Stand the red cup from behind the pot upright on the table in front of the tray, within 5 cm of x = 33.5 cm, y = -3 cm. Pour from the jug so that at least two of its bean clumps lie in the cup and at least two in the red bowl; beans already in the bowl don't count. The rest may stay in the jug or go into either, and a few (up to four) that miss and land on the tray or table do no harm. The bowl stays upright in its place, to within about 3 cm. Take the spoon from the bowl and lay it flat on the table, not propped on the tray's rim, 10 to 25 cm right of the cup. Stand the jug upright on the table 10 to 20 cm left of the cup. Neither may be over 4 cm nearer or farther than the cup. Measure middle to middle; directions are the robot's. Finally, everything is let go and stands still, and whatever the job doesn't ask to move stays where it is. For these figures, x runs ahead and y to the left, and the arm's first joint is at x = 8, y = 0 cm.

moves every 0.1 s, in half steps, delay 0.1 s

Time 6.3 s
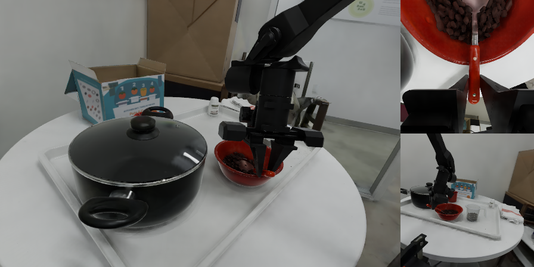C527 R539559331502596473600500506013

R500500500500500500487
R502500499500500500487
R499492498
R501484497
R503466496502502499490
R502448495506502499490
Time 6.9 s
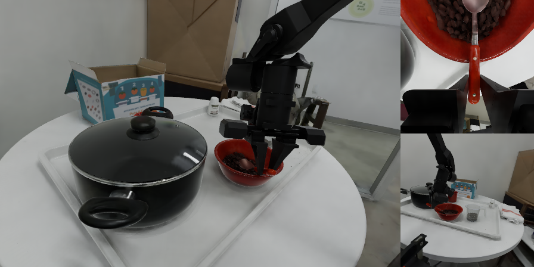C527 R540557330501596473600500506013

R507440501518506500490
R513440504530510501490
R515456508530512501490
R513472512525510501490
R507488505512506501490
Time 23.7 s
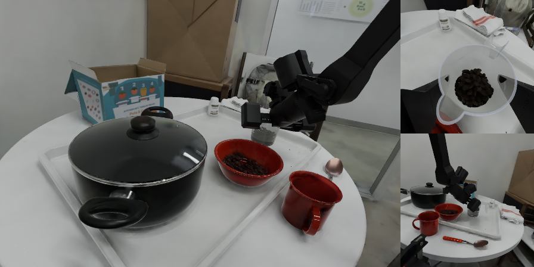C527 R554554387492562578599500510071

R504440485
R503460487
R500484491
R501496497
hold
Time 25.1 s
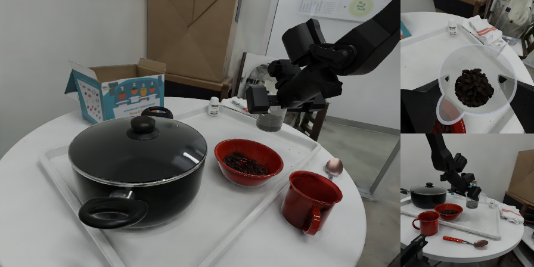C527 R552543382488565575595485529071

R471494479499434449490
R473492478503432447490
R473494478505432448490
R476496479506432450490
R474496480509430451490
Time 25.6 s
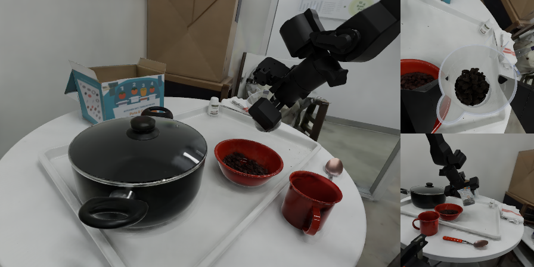C527 R546542378477571566555454569071

R474500480512430453490
R478502482515430454490
R479504481519430453490
R478506484521430453490
R481510485525430456490
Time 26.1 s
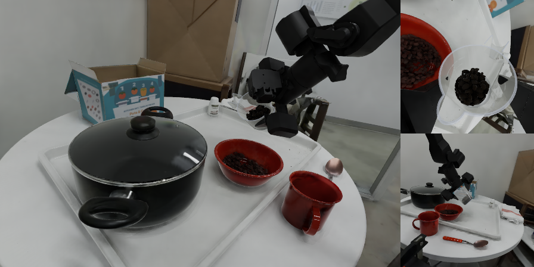C527 R541542373469575558485436575071

R484514486526430458490
R485516488528432457490
R485516488530432458490
R488520490535434458490
R489520492536436460490
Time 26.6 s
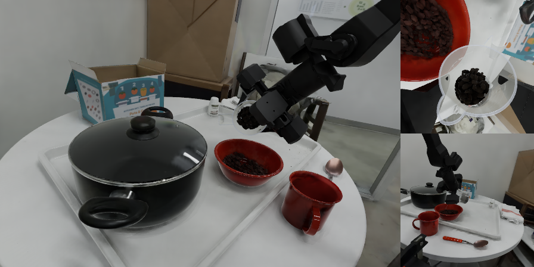C527 R537545370462575554427440531071

R494518496536448469490
R496514496534458478490
R499510494527476491490
R499504494522486500490
R501500493514496506490
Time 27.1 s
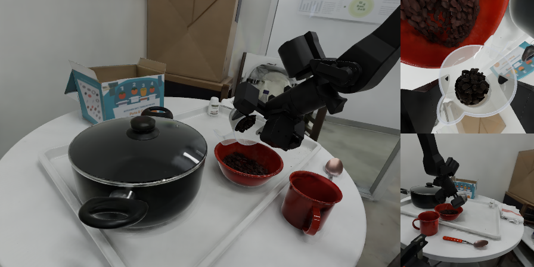C527 R535549369455567559412454486071

R500498496513498507490
R501498497510500506490
R502496499507500505490
R499498498504500504490
hold
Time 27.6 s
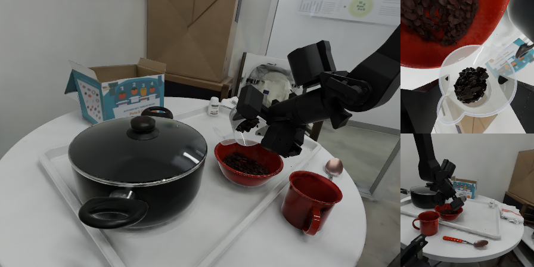C527 R535548368451559564415451481071

hold
R502500499
hold
hold
hold
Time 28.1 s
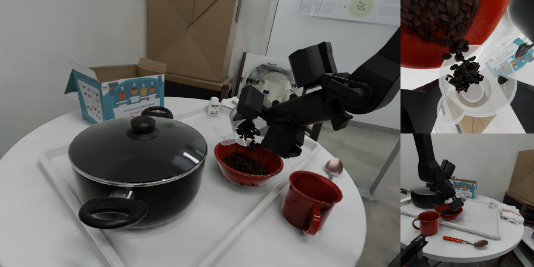C527 R535549368451558564415450480071

hold
hold
hold
hold
hold
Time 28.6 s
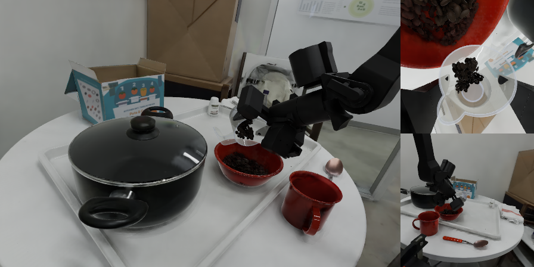C527 R535548368451558564416450480071

hold
hold
hold
hold
R500496500497500499490
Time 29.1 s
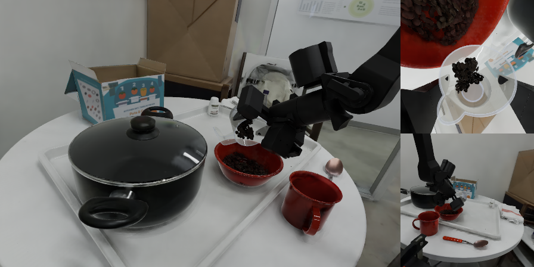C527 R535548368451558564416450480071

R499490503494500496490
R501478502488498490490
R504472498486498485490
R514472479486490480490
R528478461489484479490
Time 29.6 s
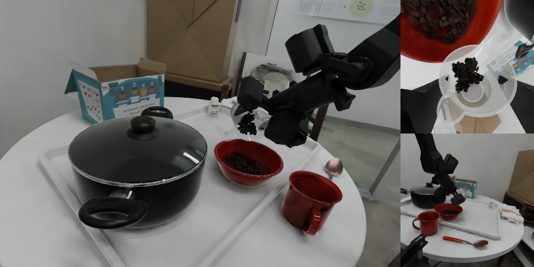C527 R536544366455569557412457483071

R539486440497476481490
R544494424504470485490
R549504419510470488490
R547506420513472491490
R543508429514476497490
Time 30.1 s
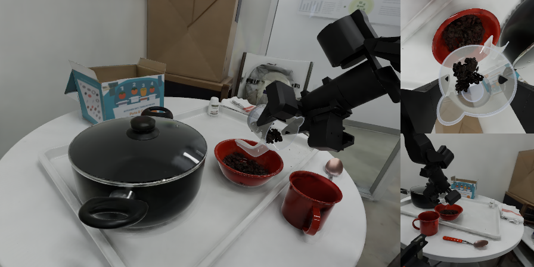C527 R546542351452573549413468463071

R540508437516480501490
R532506453519488506490
R527502464519494511490
R516498478518500513490
R510496488517502516490
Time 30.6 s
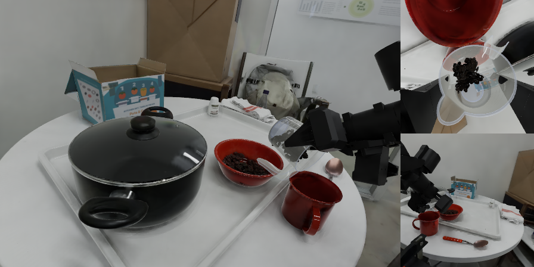C527 R554543337443562554420471448071

R505494493514504515490
R505494497513504513490
R504498496510502511490
R504496496510502511490
R503496496509502509490
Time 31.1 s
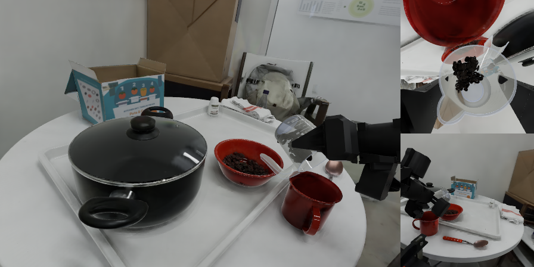C527 R556542336438549561422468447071

R503498496508502507490
R501500497504500504490
R504500498502500504490
hold
hold
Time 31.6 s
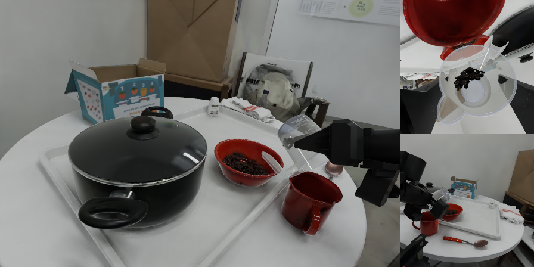C527 R556541335436543564423467446071

hold
R497500499
hold
hold
hold
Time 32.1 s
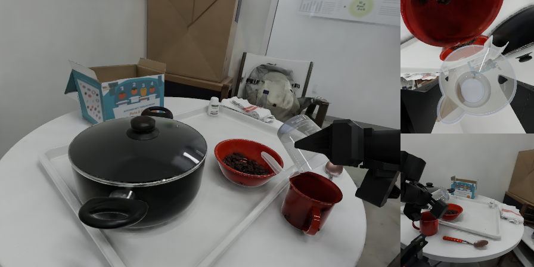C527 R556541335436543563423466445071

hold
hold
R501500502498500496490
R498500501496498496490
R496498504490498489490
R494498505486496485490
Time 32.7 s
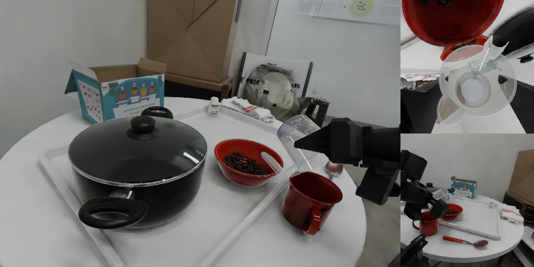C527 R556541336437546563423467446071

R491494509483494479490
R490494507479494477490
R486488498472502485490
R484490486465510493490
R477486467458526510490
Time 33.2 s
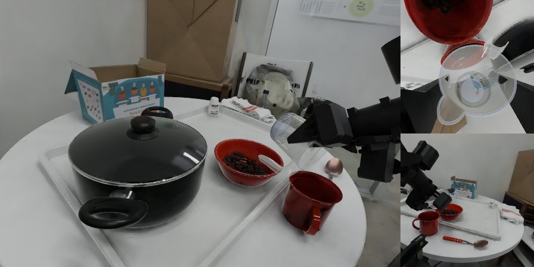C527 R553540336444566550419468451071

R469480453451538523490
R467480438444550531490
R467482434441556534490
R466486432442560536490
R467488434442562536490
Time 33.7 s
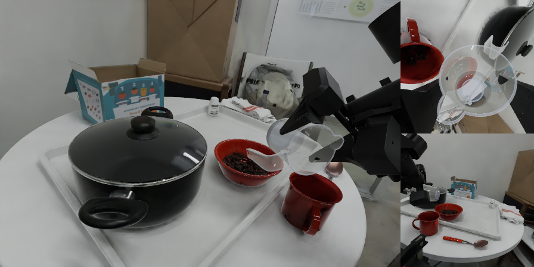C527 R545537323446574539420440505071

R466494437445562537490
R468498440445562537490
R469506444446564539490
R472510445446564539490
R473518446445562541490
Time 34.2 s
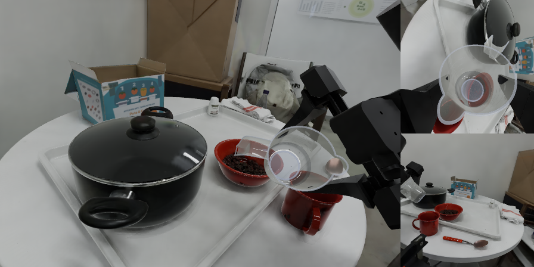C527 R537537308442574534463439570071

R475522450445560541490
R478526455445560541490
R479528459446558543490
R484538468453552539490
R488546472456544533490
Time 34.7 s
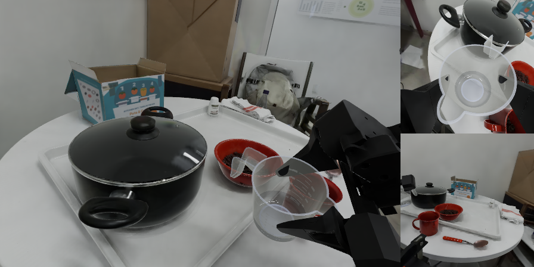C527 R531544296434568533525478594071

R495558482471530522490
R500566487480518514490
R504564494492508506490
R503556496
R502540499
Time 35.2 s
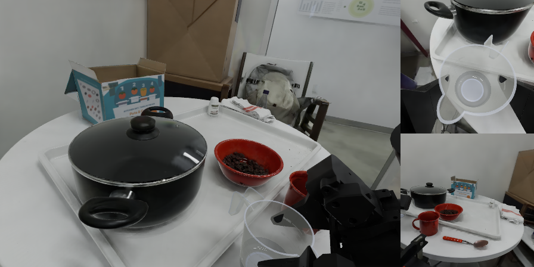C527 R530560293431564534546501589071

R502528499
R502516499
R499510498
R500504500
hold
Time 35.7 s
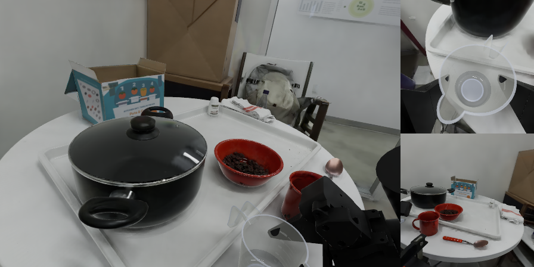C527 R531564292431564534546501589071

hold
hold
R500500500502500499516
R500500500502498499516
R500498500500500500515
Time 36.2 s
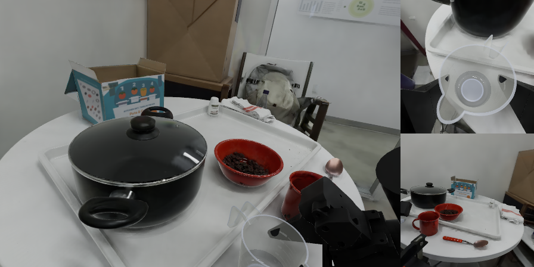C527 R531564293432564535546501589079

hold
R504496498
R508494498
R518484491498500496500
R526476485
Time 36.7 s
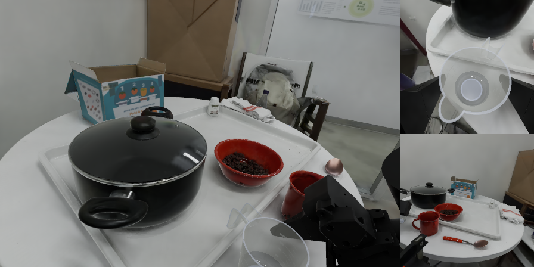C527 R532563292431564534545501589084

R529464486496498493500
R526456485495496489500
R520448490495496485500
R514444493493494481500
R503434496493494481500
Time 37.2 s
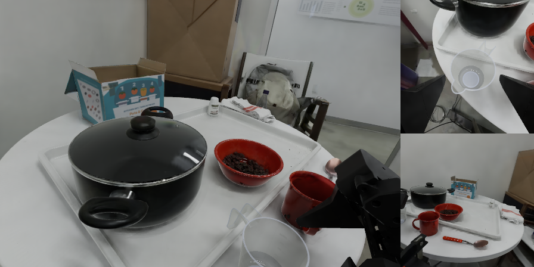C527 R538552289437571531544500590084

R503436496492492479500
R503442496493492481500
R504450498494494483500
R501464497495496489500
R501476497496498493500
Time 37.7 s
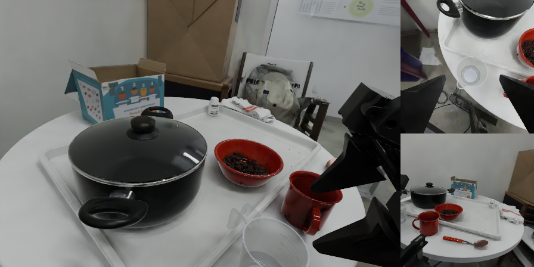C527 R538538289448582523539499592084

R502490499
hold
hold
hold
hold
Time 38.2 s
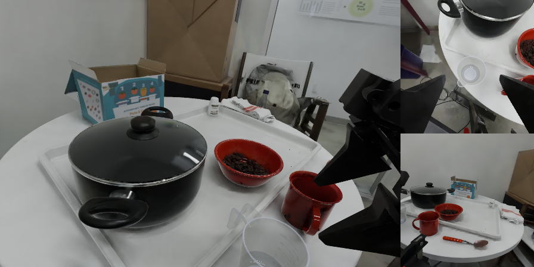C527 R538536288449584522538499592084

hold
hold
hold
hold
hold
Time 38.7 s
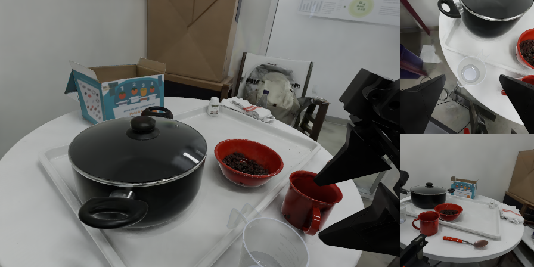C527 R538536288449584522538499592084

hold
hold
hold
hold
hold
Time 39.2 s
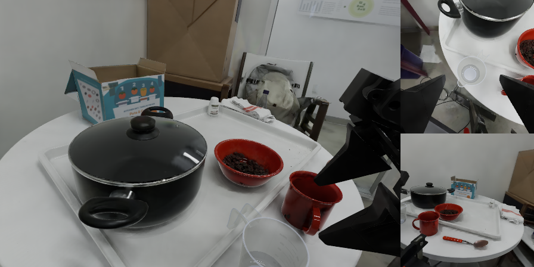C527 R538536288449584522538499592084

done
